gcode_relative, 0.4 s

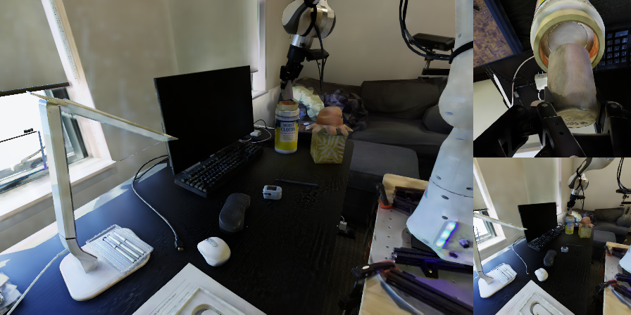R 571 -415 307, 30 -6 -95, 21 98 0, 42. Camera 165 633 482, 50 -76 -43, -85 -53 -4

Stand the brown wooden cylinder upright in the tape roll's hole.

G91 G1 X0.0 Y0.0 Z-14.4 A0.0 B0.0 C0.0 S1.8
